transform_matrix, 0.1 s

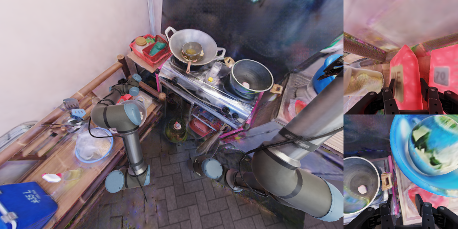R 306 -699 664, 22 -26 -94, -76 -65 0, 48. L 704 395 45, -12 73 -67, 64 -46 -61, 51. Camera 85 -8 984, 38 -9 -92, -11 -99 5
right matrix: 0.611 -0.759 0.223 0.306 -0.714 -0.651 -0.260 -0.699 0.342 -0.001 -0.940 0.664; gripper: 0.048
left matrix: 0.757 0.642 -0.119 0.704 0.505 -0.461 0.730 0.395 0.414 -0.612 -0.673 0.045; gripper: 0.051

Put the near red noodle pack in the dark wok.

right matrix: 0.610 -0.760 0.222 0.306 -0.714 -0.650 -0.260 -0.699 0.342 0.000 -0.940 0.664
left matrix: 0.759 0.638 -0.126 0.701 0.508 -0.461 0.728 0.397 0.407 -0.616 -0.674 0.041; gripper: 0.052
